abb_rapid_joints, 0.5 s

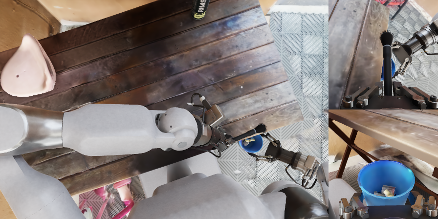R joints -136 70 68 104 21 29 -61, 80 -320 -92, 59 61 -53, 72 -69 0, 75. L joints 142 80 -100 -121 -128 26 -11, 130 -221 74, -35 -59 -73, -87 -8 49, 15. Camera 239 -29 800, 9 -1 -100, -33 -94 -2
T_ROB_R: MoveAbsJ [-136.2,69.6,68.0,104.4,21.1,29.5,-61.1], vmax, fine, tool0;
T_ROB_R: g_MoveTo 74.6;
T_ROB_L: MoveAbsJ [141.8,79.6,-100.1,-120.6,-128.0,25.6,-10.5], vmax, fine, tool0;
T_ROB_L: g_MoveTo 15.2;

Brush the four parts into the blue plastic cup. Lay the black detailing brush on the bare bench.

T_ROB_R: MoveAbsJ [-135.9,70.0,68.2,104.4,21.1,29.3,-61.5], vmax, fine, tool0;
T_ROB_R: g_MoveTo 33.3;
T_ROB_L: MoveAbsJ [141.2,77.5,-98.5,-120.7,-124.8,24.3,-10.9], vmax, fine, tool0;
T_ROB_L: g_MoveTo 0.0;
